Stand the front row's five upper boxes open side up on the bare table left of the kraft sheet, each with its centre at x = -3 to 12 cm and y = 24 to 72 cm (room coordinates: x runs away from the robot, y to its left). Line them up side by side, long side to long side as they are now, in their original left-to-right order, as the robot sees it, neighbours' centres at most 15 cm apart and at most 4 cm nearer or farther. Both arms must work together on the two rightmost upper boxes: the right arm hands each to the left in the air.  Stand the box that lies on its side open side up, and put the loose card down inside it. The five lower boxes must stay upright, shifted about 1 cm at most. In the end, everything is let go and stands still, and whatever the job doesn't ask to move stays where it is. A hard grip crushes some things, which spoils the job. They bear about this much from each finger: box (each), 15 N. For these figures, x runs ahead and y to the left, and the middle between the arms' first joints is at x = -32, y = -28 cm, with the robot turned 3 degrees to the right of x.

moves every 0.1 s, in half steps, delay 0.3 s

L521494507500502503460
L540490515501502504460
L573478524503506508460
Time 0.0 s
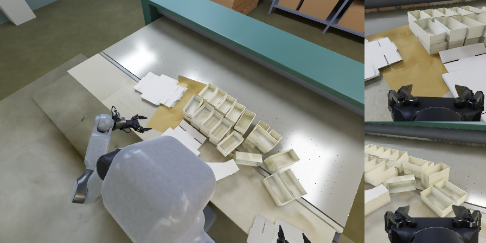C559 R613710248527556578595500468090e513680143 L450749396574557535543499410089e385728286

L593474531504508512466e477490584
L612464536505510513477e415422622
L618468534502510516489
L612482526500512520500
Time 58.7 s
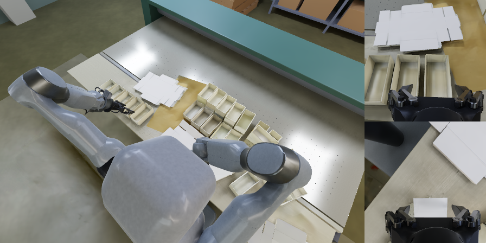C559 R537755324517599501500499600088e563608281 L416739418538582543577498436088e389601340

R500500500500500500495
R500482500
R500464500
R500444503501500502506
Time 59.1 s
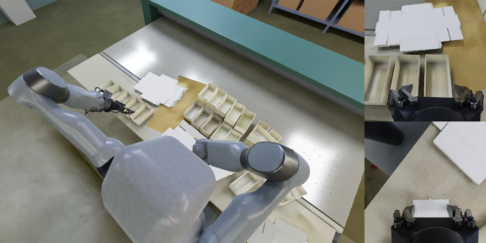C559 R537758323517599500501500600067e565610282 L416739418538582543577498436088e389601340

R500432503
R501454504
R501482504
hold
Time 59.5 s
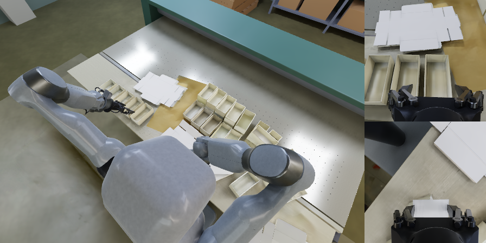C559 R537750323517599499500501600067e564606279 L416739418538582543577498436088e389601340

hold
hold
hold
hold
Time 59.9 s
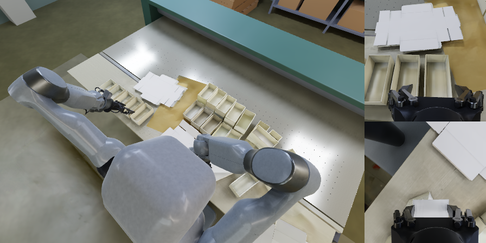C559 R537747323517599500501500600067e564603275 L416739418538582543577498436088e389601340

R514496492504496505500
R529492482509490511500
R558486464512486519500
R574480452515482526500
R590476443519480531500e600520297
R596472438522478534500e593548275
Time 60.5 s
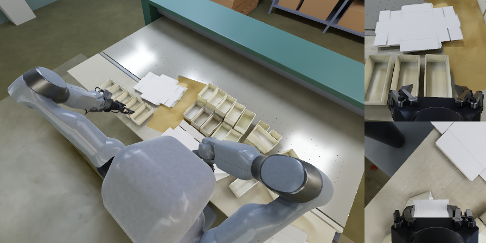C559 R540745321510599505494496600067e569602266 L416739418538582543577498436088e389601340

R599474435521480537500
R601472441524480537500
R599480451523484533500
R591488457519486528500
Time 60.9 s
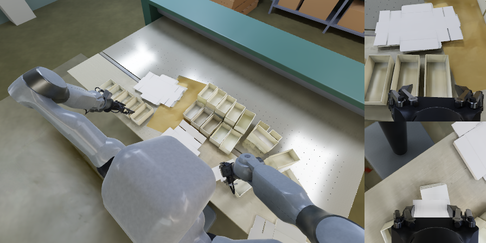C559 R556741309485598516475480595067e585606231 L416739418538582543577498436088e389601340

R562510472512492519500e521586430
R541528488506500508500e522572463
R512522496502500506500
R506510498
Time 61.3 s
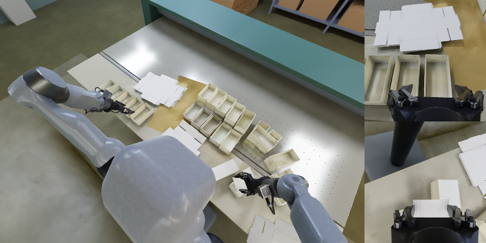C559 R572737298461589524467462586067e591622202 L416739418538582543577498436088e389601340

R506504501
hold
hold
hold
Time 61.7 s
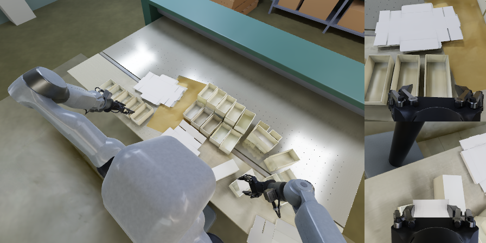C559 R575740297458587526467459585067e594629198 L416739418538582543577498436088e389601340

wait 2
R503516498
R505534496
R504546492
R504548492498502504500
R505548493493498501500e517524522
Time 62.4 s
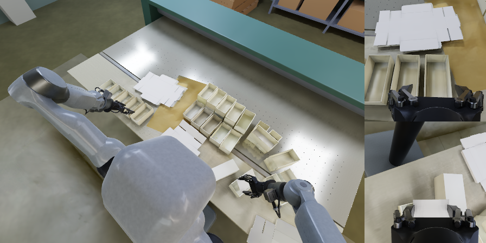C559 R576742297459587526467459585067e594630199 L416739418538582543577498436088e389601340

R507548492489496496500e517514538
R504534499484492492500
R504524499476486489500
R505516503475484484500
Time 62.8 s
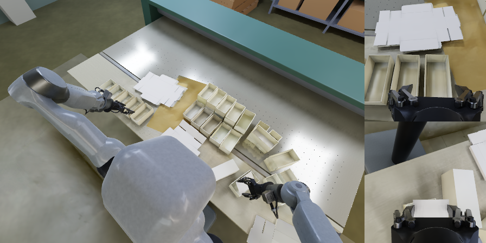C559 R577751296459588523467462586067e597633203 L416739418538582543577498436088e389601340

R505516503475484484500e503476594
R504516502475484487500e500486591
R504518505475486487500
R504516505480488488500
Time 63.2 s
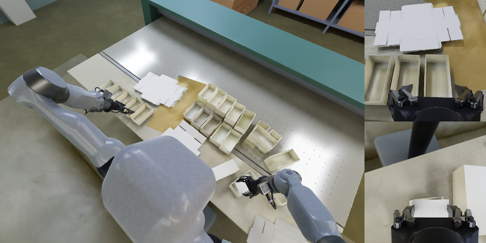C559 R578756296465593506457478588067e599628219 L416739418538582543577498436088e389601340

R502512503484488490500
R501506502491494495500
Re501506512
Re503508498
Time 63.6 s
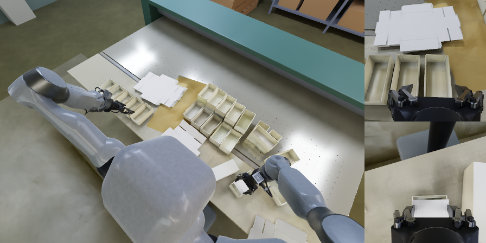C559 R579759297473596489448496585067e598626235 L416739418538582543577498436088e389601340

hold
hold
hold
R502500499500500500514
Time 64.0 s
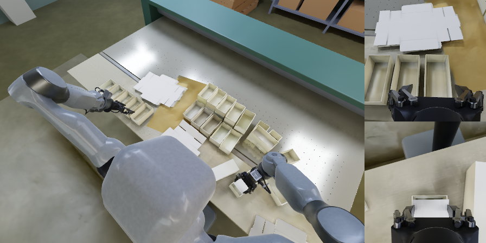C559 R579760297475596486446499584067e598626239 L416739418538582543577498436088e389601340

R502498499500500500507
R502486499
R500474500
R503450498502500499515e499490463
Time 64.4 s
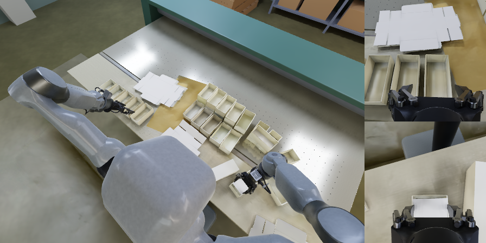C559 R579760297475596486447499585072e598626238 L416739418538582543577498436088e389601340

R507434492502500496515e498486446
R526422485511500489511
R547418469515500480500
R550424461516500478500
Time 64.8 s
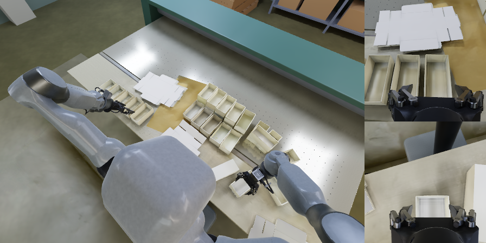C559 R580753296476596485447500585082e597624233 L416739418538582543577498436088e389601340

R546432464515500480500e483512378
R533450474512500486500e487520406
R522464486511502491500
R509480493506500495500
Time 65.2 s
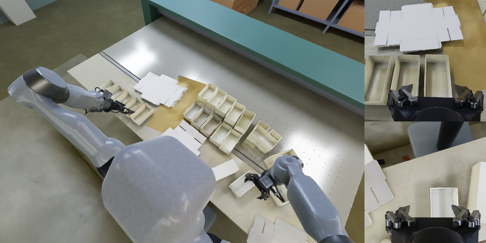C559 R589739289490599492446501584088e594621214 L416739418538582543577498436088e389601340

R502492499
hold
hold
hold
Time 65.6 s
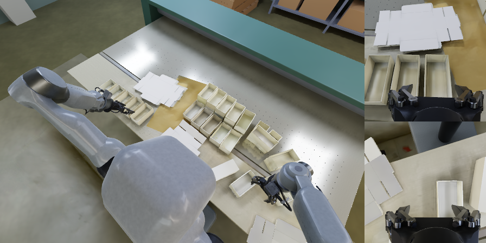C559 R593733286495600498447499585088e592623202 L416739418538582543577498436088e389601340

hold
hold
hold
hold
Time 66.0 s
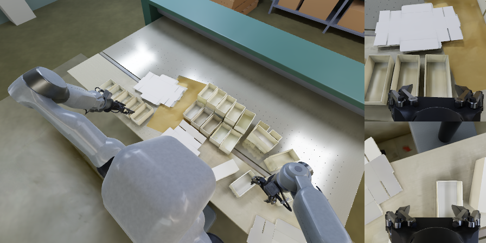C559 R593733286495600498447499585088e592623202 L416739418538582543577498436088e389601340

hold
hold
hold
hold
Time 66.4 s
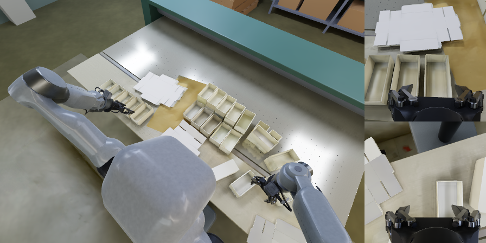C559 R593732286495600498447499585088e592623202 L416739418538582543577498436088e389601340

hold
hold
hold
hold
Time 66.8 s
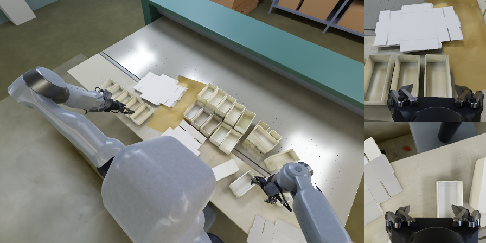C559 R593732286495600498447499584088e592623202 L416739418538582543577498436088e389601340

done
